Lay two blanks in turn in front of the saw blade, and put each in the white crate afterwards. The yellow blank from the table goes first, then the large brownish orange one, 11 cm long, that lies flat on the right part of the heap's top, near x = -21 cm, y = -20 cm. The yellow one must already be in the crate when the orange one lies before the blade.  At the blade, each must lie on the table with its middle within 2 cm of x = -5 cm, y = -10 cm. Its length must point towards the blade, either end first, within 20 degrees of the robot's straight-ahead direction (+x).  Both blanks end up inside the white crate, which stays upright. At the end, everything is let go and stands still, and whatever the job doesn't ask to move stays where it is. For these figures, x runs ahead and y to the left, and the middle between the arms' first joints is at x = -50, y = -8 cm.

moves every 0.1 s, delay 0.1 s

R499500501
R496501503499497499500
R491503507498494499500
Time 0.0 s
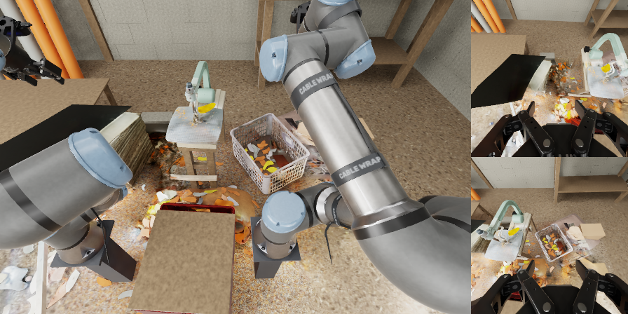C551 R553605420497586551600501503087 L354612416503589546600496501088

R485505512496489498500
R479507517494485497500
R473510522493480496500
R466513527491476495500
R461516531490472495500
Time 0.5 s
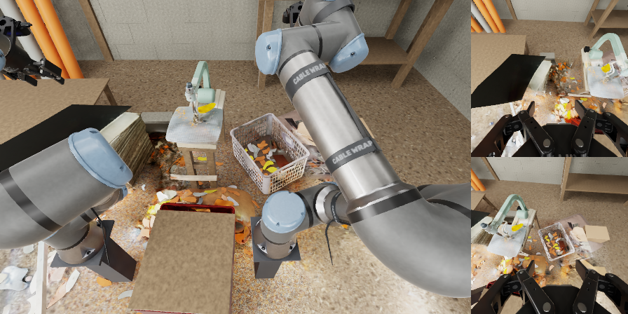C551 R548606424494588546599499515087 L354612416503589546600496501088

R455520535489468496500
R451524539489464497500
R447528542489461498500
R444532545489459499500
R441536547489457501500
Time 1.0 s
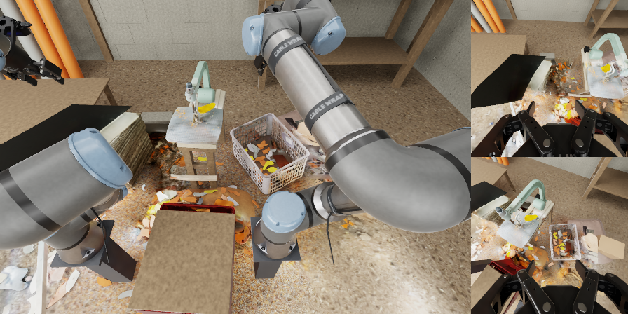C551 R534613435484593532588499547087 L354612416503589546600496501088

R439540548490455503500
R438544549491454505500
R437548550492453507500
R437552550493454509500
R438556550494454512500
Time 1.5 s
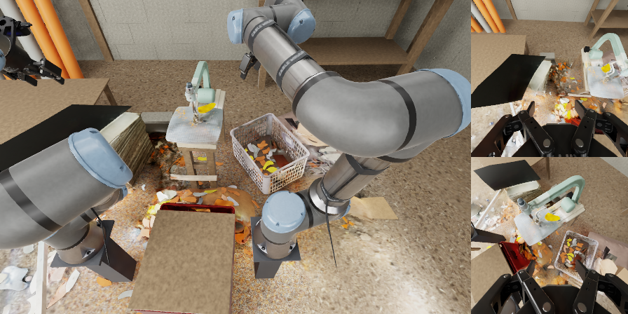C551 R516625449471595512557507582087 L354612416503589546600496501088

R439559549495455514500
R441562547496456516500
R443564545498458518500
R446566543499461519500
R449567541500463520500
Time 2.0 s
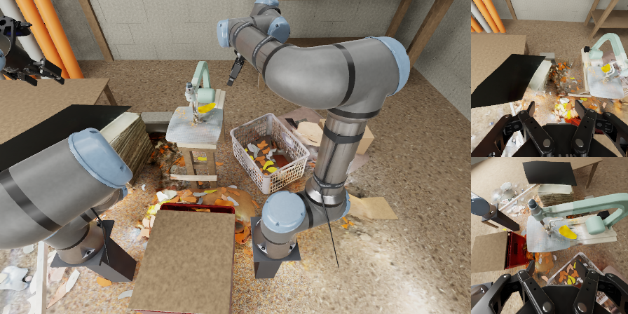C551 R498642464457590490512517598087 L354612416503589546600496501088

R453567538501466521500
R457566535502469521500
R461564532503472521500
R465561528503475521500
R469557525503478520500
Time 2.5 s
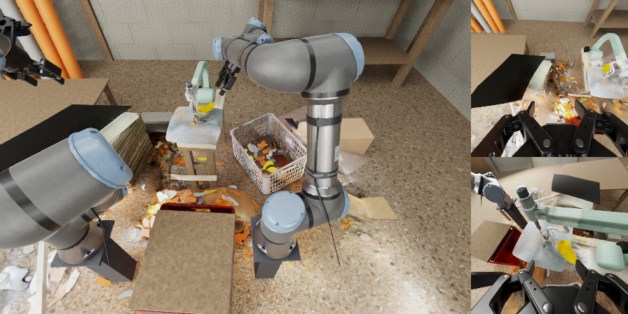C551 R484662475446580474474514596087 L354612416503589546600496501088

R473552521503481518500
R477546518503484516500
R481539515503488514500
R485532512503491511500
R490523508502494508500
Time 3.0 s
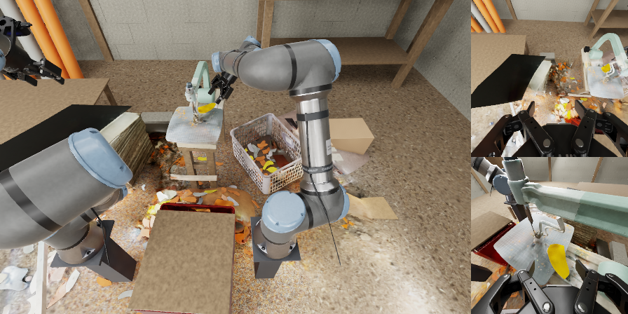C551 R476677481438570465454504589087 L354612416503589546600496501088

R494515506502496505500
R497509504501498503500
R498505502
R499502502
hold
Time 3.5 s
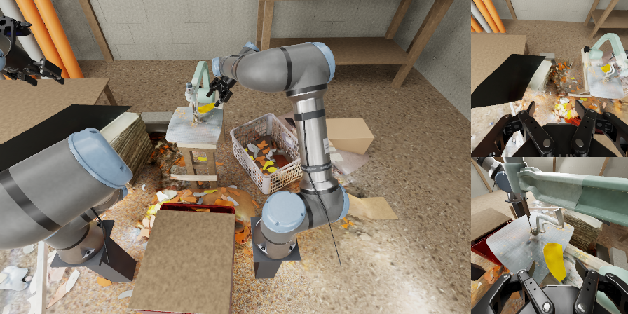C551 R474681483436567463450500587087 L354612416503589546600496501088

hold
hold
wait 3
R498501497500499500483
R495502496500499500483
R493503494500499500483
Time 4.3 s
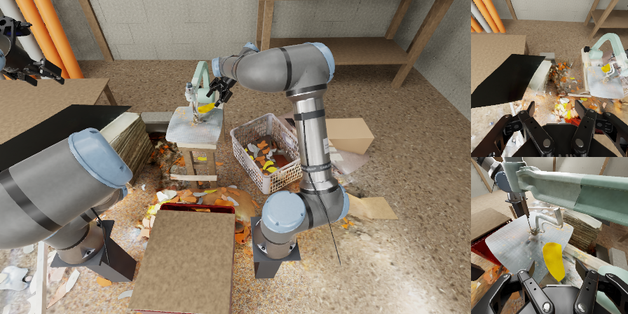C551 R474682483435567463450500587087 L354612416503589546600496501088

R491504493
R491505493500499500493
R492504493
R493502494
R494502495
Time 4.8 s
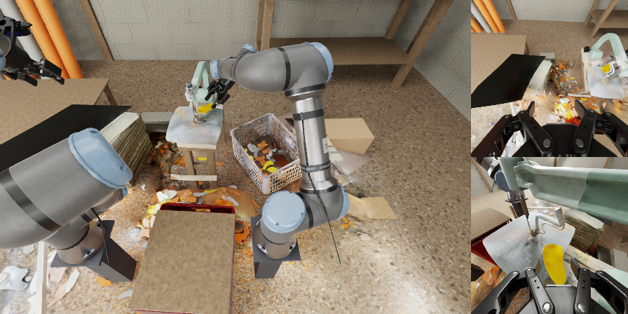C551 R472683482436567463450500586070 L354612416503589546600496501088

R494501495500499500500
R494501496
R495501496
R495501496
R495501496
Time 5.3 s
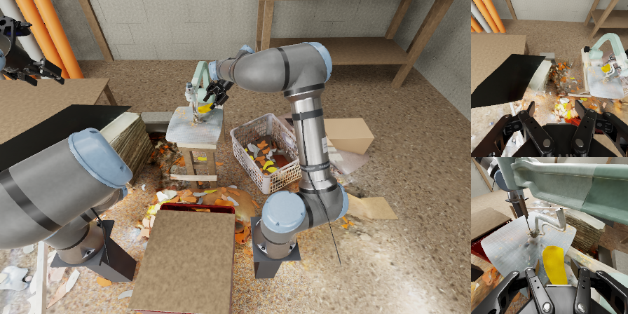C551 R470684481436567462449500586070 L354612416503589546600496501088

R496501496500499500500
R496500496
R496500496
R496500496
R496500497
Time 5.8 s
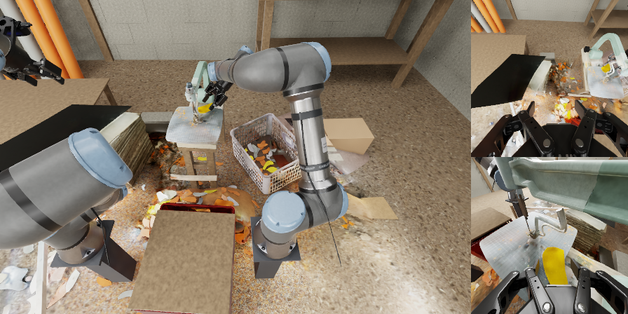C551 R469684480436567462449500586070 L354612416503589546600496501088

R496500497
R496500497
R496500497500499500500
R496500497
R497500497
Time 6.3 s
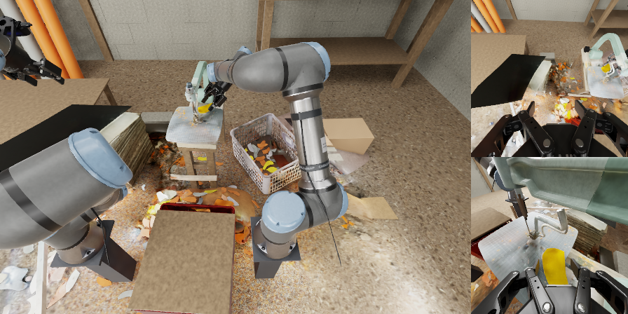C551 R468685479436567461448500586070 L354612416503589546600496501088

R498500497
R499500498
R499500498
hold
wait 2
R500500499
